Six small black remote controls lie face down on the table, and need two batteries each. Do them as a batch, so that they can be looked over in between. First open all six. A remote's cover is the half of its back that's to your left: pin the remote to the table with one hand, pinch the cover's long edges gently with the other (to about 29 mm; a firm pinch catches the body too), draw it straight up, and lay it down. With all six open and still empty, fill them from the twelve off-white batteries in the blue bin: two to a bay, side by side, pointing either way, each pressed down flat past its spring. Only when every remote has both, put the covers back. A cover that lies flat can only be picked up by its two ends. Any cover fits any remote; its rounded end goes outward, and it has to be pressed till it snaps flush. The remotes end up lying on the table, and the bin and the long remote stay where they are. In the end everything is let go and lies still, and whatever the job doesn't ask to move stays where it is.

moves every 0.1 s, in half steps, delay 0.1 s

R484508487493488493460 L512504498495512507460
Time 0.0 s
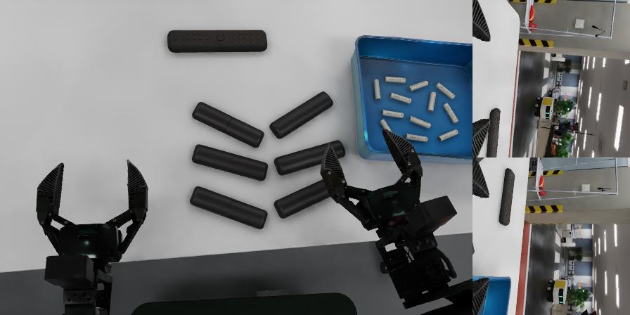C569 R574682331472510595596499528095e619660187 L472683315494502600599490506095e495656171

R468518475488478488460 L525510496490522515460
R446524455479464479465e588494520 L540514490484538526460e389466485
R428536440472452473478e607494543 L552520488479550533470e364456491
R421526437474446470494 L559522485476556537485
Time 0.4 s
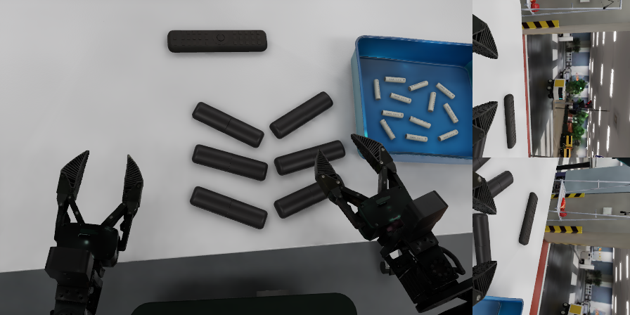C569 R566689324456527586588493547059e628659190 L479686314513511599599502487055e483653170

R420528439474446472500 L561520485478556537493
R422526441472446471500 L557518487478556537500
R424526444472446469500 L557518487478554537500
R423522448476448472500 L556514491480554537500
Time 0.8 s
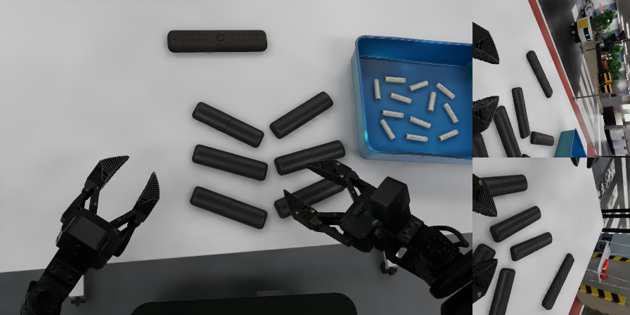C569 R550698309437556554561492579056e639660207 L491691310544535583583519448044e461645174

R425522450476450474500 L560516489480556535500
R443520465481462479500 L558516491480556535500
R459510479490472484500 L558516491478556535500
R477506490495486493500 L556512493480556535500
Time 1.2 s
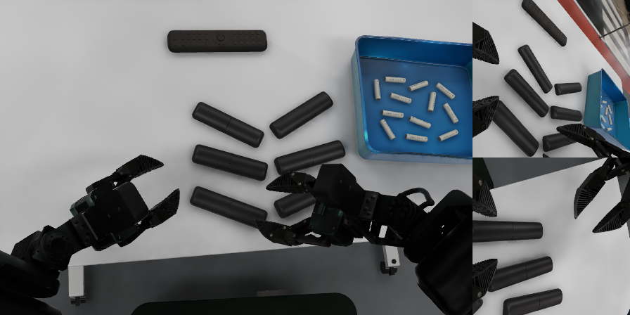C569 R537704298436574522532499595056e638661232 L504697306560563549545524414044e444638194

R490498498 L553510496482556536500
L553510498482554536500
L554510502482554536500
R496498499 L556506505483552534500
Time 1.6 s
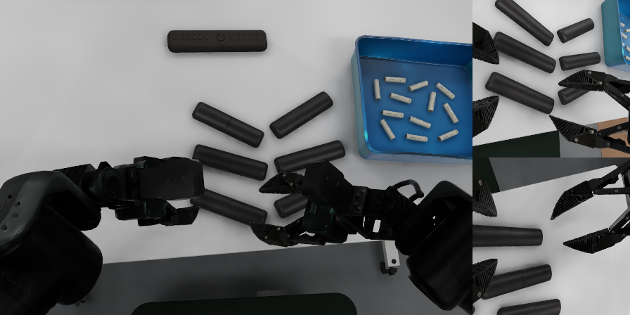C569 R536704298437575521530499595056e637660236 L514702302553584513502514401044e442637217

L558506505483550530500
L547504507488538522500
L535502508491528517500
L517500505495514507500
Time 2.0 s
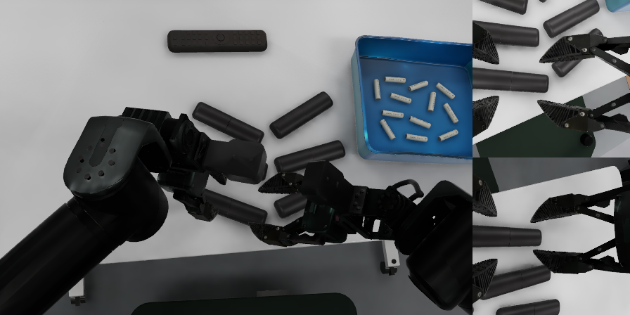C569 R536704298436574520530500595056e637660236 L523704301538592490473501404044e449640236

L507498507
hold
hold
hold
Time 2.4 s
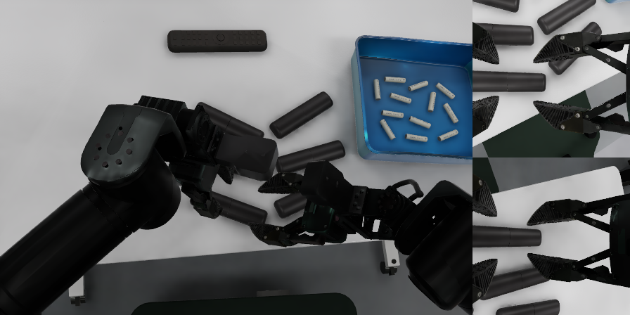C569 R536704298436574520530500595056e636660236 L524704302538592489471500404044e451640239

R481516505500502500460
R462530510500504500460
R473522506500502500465
R493508503500500500483
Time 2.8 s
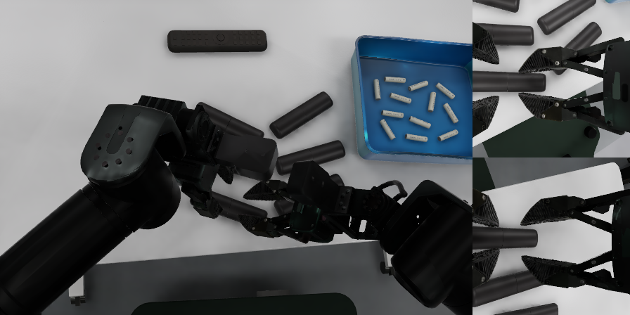C569 R531707299436574521531500595024e633661236 L524704302538592489471500404044e451640239

R503502505500502498494
R504502503
hold
R504498503
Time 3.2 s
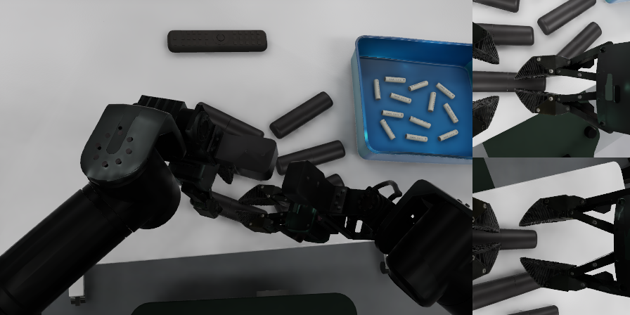C569 R531708299437575521531500595014e632661236 L524704302538592489471500404044e451640239

R502498502
hold
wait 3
R502516502 L498516498500502500500
R502532502 L496530497500504500500
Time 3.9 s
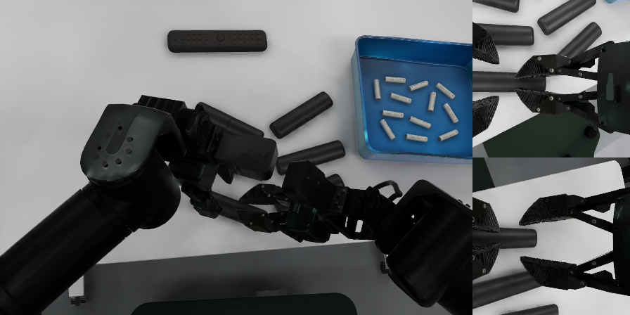C569 R530708300437574522532499595014e632661236 L524705302538592489470501405044e451641239

R505536497 L495540493
R507528495 L497540491
R507520495 L499540492
R509520493 L501542494
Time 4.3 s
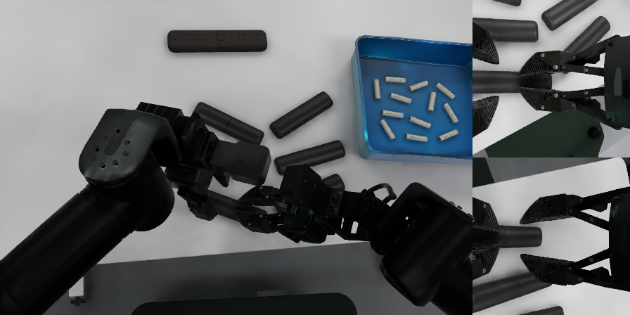C569 R531712300436574522532499595014e633662235 L523711302538592489469501405044e452642238

R511520494 L501532494
R511518494 L501522494
R511518492 L501516496
R511518492 L501516494
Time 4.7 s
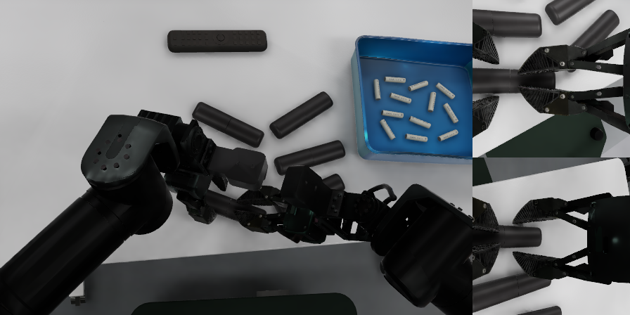C569 R530712300436573522531499595014e633662234 L523716302538592489469501405044e453643238

R511518494 L499514494
R511518494 L499512492
R511518492 L499510494
R511518492 L499510494
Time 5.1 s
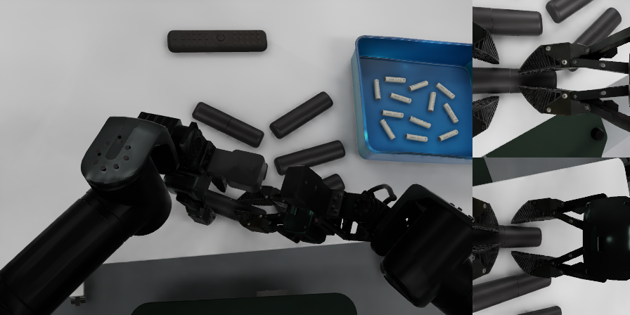C569 R530712300436573522531499595014e633662234 L523717302538592489469501405045e453643238

R511518494 L499510494
R511518494 L499510494
R511518492 L499510494
R511518492 L499510494
R511518494 L499510494
R511518494 L499510494
R511518492 L499510494
R511518492 L499510494
R511518494 L499510494
R511518494 L499510494
R511518492 L499510494
R511516492 L501496496
R511516492 L502484498
R511516492 L503484496500502502479
R511516492 L502490500502502500480
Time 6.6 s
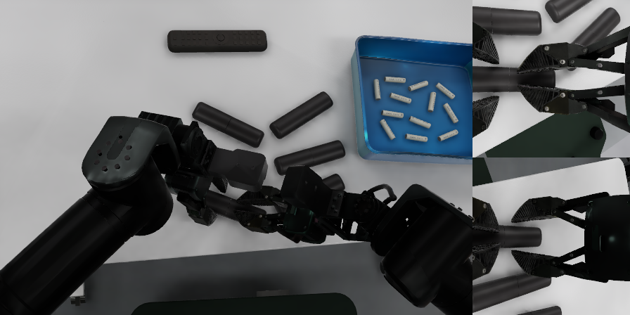C569 R530712300436573522531499595014e633662234 L523716301537592488469501405040e453643238

R511516492 L500498498500500500485
R511516492 L500500498500500500494
R511516492 L500500498500500500495
R511516492 L500500498500500500495
R509516493 L500496498500500500505
R509516493 L500492500
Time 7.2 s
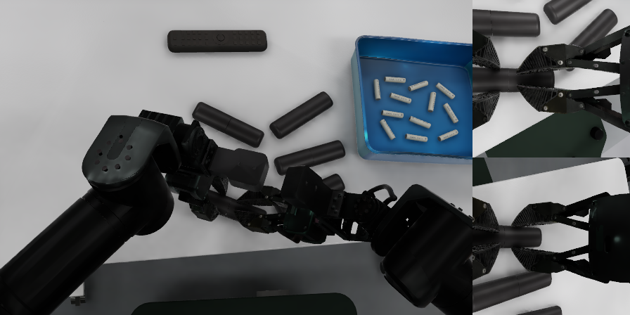C569 R531712300436573522531499595014e633662234 L523715301537592489469501405030e453643238

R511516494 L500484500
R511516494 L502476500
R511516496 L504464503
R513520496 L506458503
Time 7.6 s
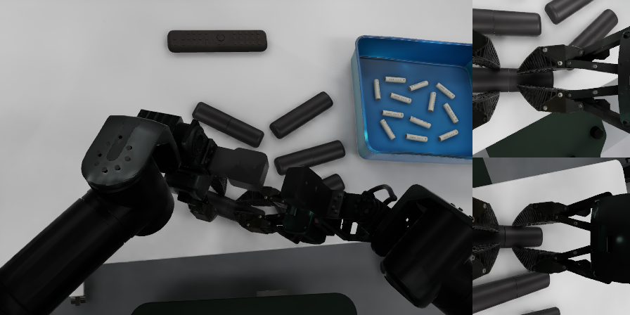C569 R530711299435572522531499595014e633662234 L522713301536592488470499405030e452642238

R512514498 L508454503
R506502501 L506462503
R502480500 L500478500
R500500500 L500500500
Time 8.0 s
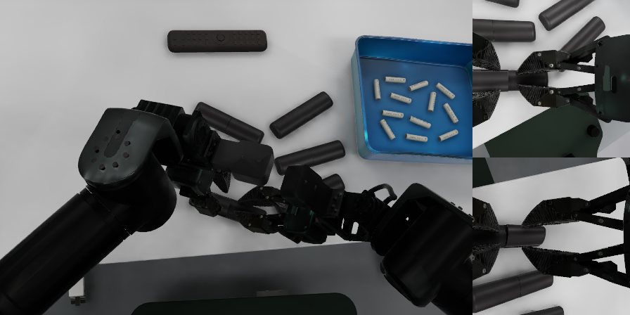C569 R532712299438575521532500595014e633662235 L523706301537592489469501405025e451641238

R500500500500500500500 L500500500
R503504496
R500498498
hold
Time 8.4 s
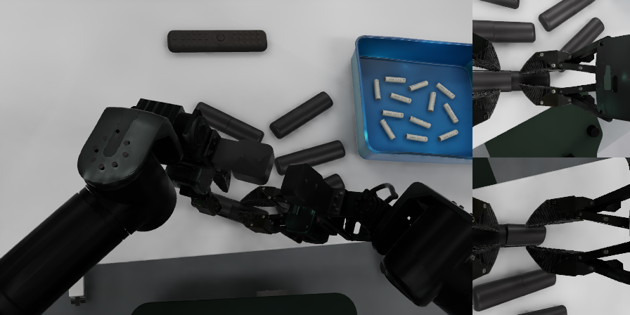C569 R532712299438575521532500595014e633661235 L523706301537592489469501405025e451641238

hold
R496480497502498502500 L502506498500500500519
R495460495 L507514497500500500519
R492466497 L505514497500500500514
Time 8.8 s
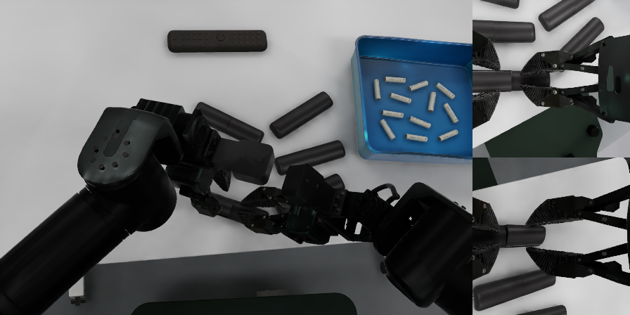C569 R532710299438576521532500595014e633661235 L523706301537592489469501405034e451641238

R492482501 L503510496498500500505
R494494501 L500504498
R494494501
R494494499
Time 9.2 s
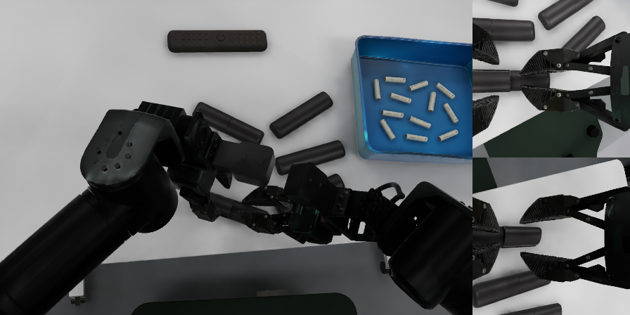C569 R532708299438575521532500595014e633661236 L523707301537592488469501405043e452641238

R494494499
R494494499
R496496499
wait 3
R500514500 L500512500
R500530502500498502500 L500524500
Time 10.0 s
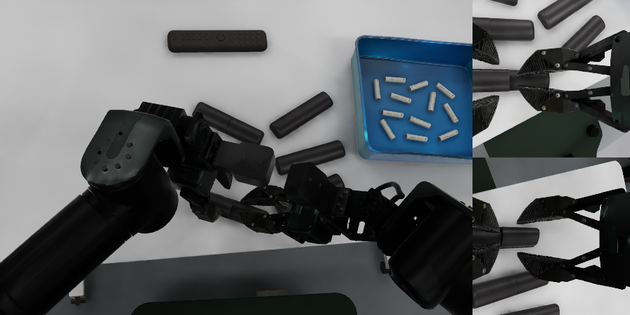C569 R531707299437574521531499595014e633661236 L524708301538592488469500405043e452642238

R506536499 L500530500
R512532498 L498530500
R513526496 L498524500
R515526496 L498520500
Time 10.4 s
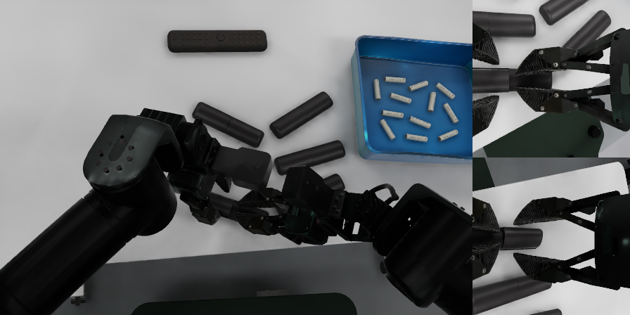C569 R531712299435574520530500595014e634661234 L524713300538592488469500405043e453643237

R513520496 L500512502502498502480
R515520496 L500508502502498502480
R515518496 L502502502500500500484
R515518496 L500502500500500500493
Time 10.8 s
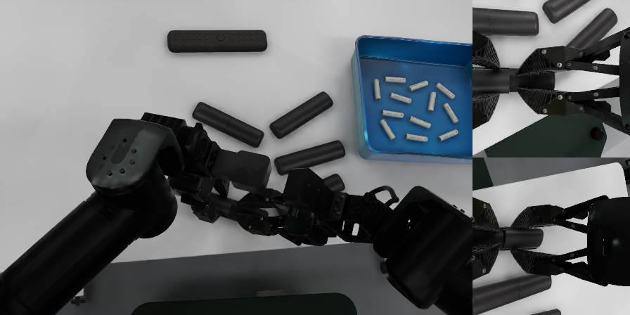C569 R531712299435573521530499595014e634661233 L524715301537592489470501405030e453643237

R515518496 L500502500500500500493
R515518496 L500500500500500500493
R513518496 L500496500
R513518496 L500492500
R513518496 L500484500
R513518496 L500476500
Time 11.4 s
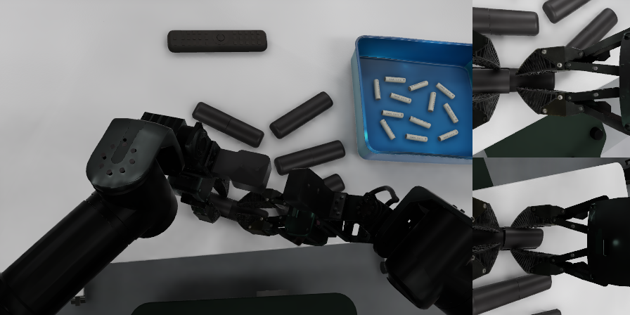C569 R531712299434573521530500595014e634661233 L523715300537592489470500405030e453643237

R514518498 L504464501500502498504
R518520499499502494500 L506454503500502498490
R516514502497504493500 L510452504
R514510504497504491500 L514452504503504496504
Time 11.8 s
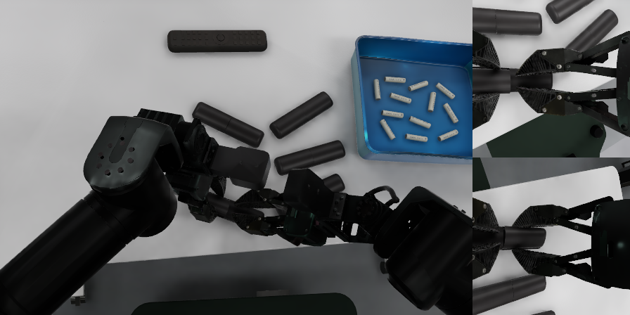C569 R529710298433571521529499596013e634661234 L522712300535593488471498404030e452642237

R518496503497504491500 L516458504503504494490
R500500500500500500500 L500500500500500500493
R500500500500500500500 L500500500500500500494
R504504499 L502498500500500500493
